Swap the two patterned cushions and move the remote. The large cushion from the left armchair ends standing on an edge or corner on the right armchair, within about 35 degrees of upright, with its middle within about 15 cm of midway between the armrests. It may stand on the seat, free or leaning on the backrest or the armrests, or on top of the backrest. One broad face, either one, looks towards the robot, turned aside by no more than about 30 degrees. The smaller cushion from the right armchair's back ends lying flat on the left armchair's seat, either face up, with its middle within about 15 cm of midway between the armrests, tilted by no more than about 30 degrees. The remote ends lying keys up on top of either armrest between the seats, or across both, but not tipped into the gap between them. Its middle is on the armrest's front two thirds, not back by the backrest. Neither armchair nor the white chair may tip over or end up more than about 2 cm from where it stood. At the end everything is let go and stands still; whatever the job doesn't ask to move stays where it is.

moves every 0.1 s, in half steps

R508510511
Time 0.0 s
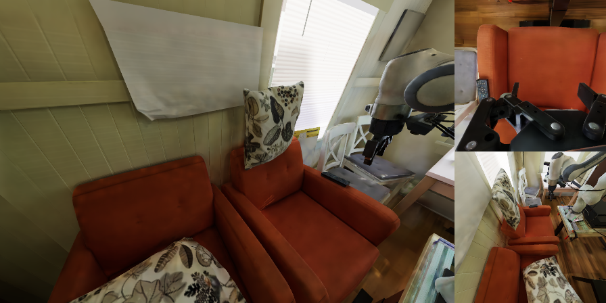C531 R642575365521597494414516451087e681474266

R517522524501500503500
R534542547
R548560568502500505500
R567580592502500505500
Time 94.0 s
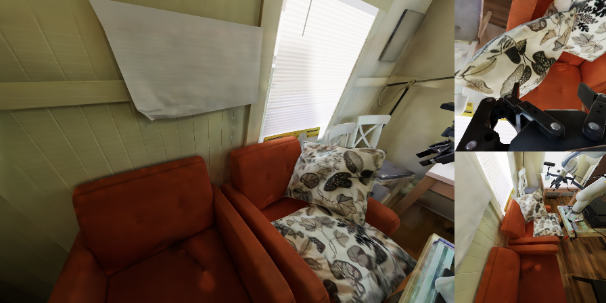C531 R708582380461584537431500428087e666473273

hold
R503502504
R504504505
R504504505
R504504505
R504504505
R504504505
R504504505
R504504505
R504504505
R504504505
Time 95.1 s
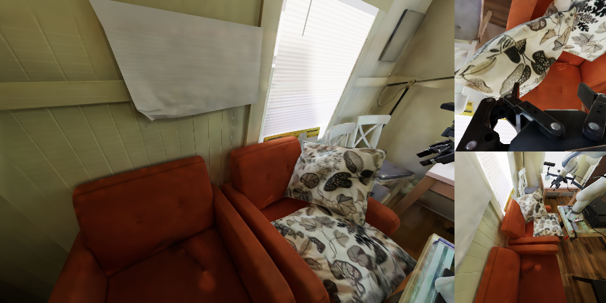C531 R708582380461584537431500428087e666473273

R504502505
R503500504
hold
hold
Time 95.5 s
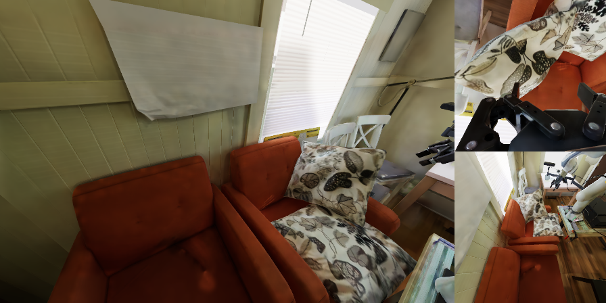C531 R708582381461584537431499428087e666473274

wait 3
R500498504499494497500
R501496512499488493500
R503492524496476486500
R505492534492466480500
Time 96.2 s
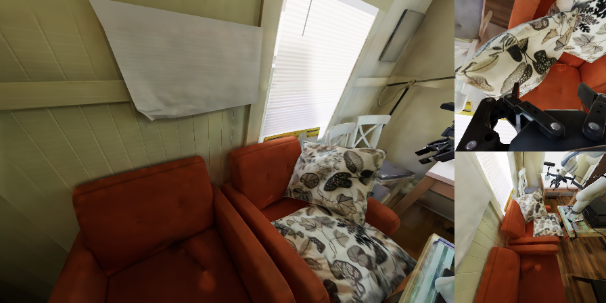C531 R708581383462586535434501425087e667473275

R506490544491456475500
R506490553489450474500
R509490557489446474500
R511490560490444472500
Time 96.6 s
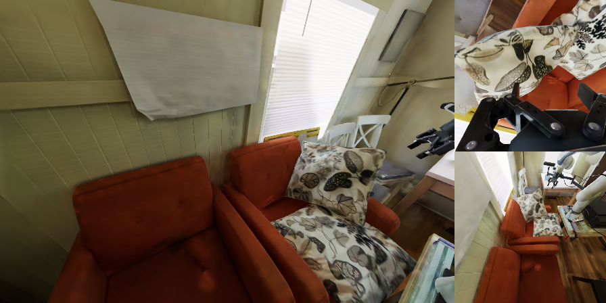C531 R708578390467592523452504413087e670473281

R514490559490442472500
R514488559490442472500
R512486558490442472500
R513486561490442472500
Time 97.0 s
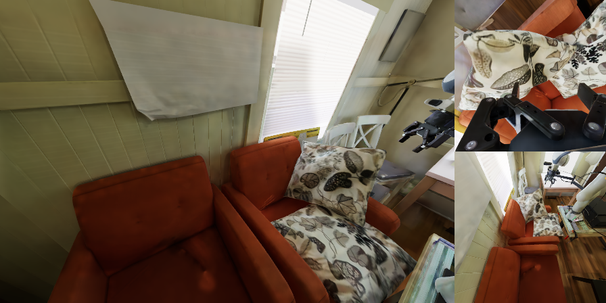C531 R710576398476597510477505403087e675473289

R513484561490442472500
R513484561490442472500
R515484562487442473500
R516484565487442473500
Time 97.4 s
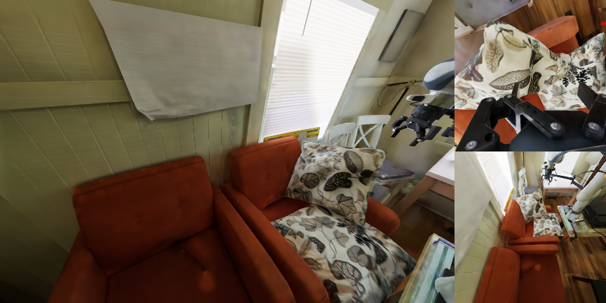C531 R711573406489599500503501400087e679475297

R520492574487442473500
R525500585490442472500
R532512603490442472500
R539522615487442473500
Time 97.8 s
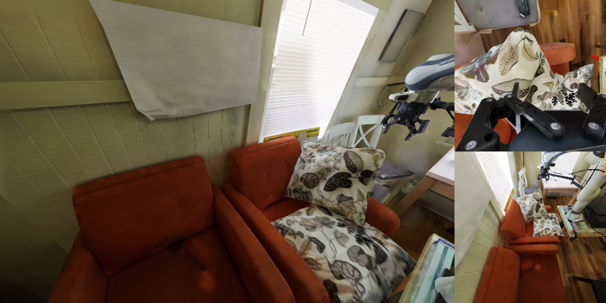C531 R714573417504600495529494404087e684478308

R548536633487444473500
R554546648487444473500
R559554659488446476500
R559556662486446475500
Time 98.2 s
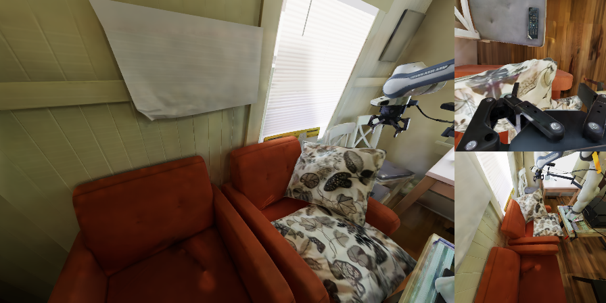C531 R721580436519598492551483415087e690489326

R552578647489452478500
R543598629491458479500
R525604585492470485500
R512600551495478488500
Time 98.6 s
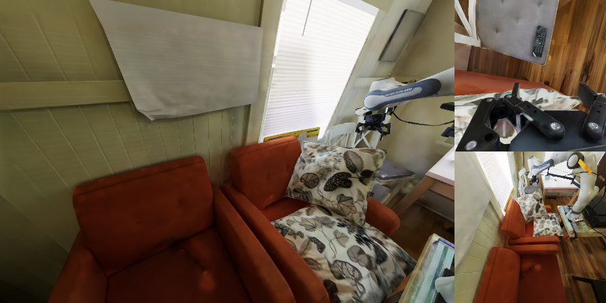C531 R726596452528596491562475426087e693504342

R503580529499484493500
R501560516501488494500
R502536510503490495500
R501526507503492495500
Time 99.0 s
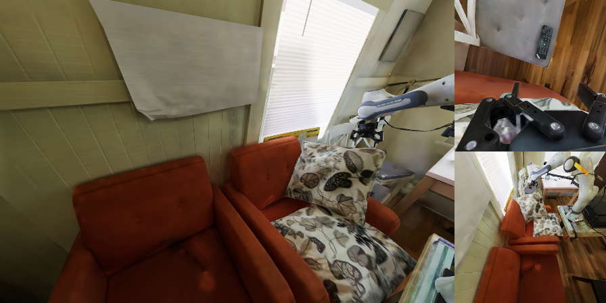C531 R726607454528595491564474427087e694510346

R499512506503492495500
R500504504501492494500
R500498504502492492500
R500496504502492492500
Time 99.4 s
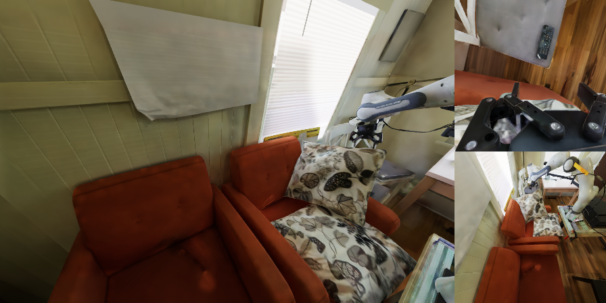C531 R726609454528595491564474428087e694511346

R500494504504494493500
R500496504503494495500
R499496502503496495500
R499494497
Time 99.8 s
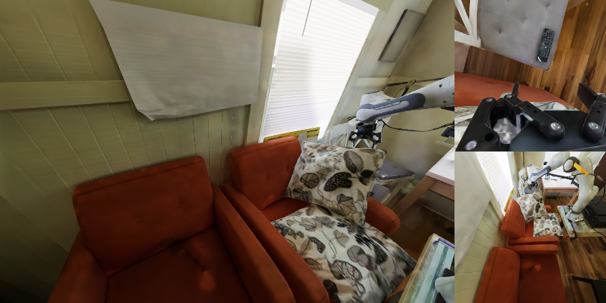C531 R726609455531595493565474429087e694511346

R500492496
R501490494
R501490494
R500492496
